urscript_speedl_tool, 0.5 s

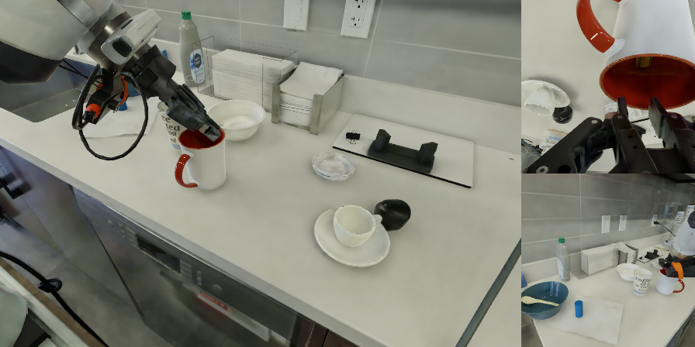R -90 276 464, 65 76 -3, -15 16 98, 27. Camera 398, 0 63 77, 100 0 0

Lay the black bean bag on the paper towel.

speedl(in_tool([-0.038, -0.013, -0.036, -0.01, 0.03, -0.01]), a=5)
rq_move(173)
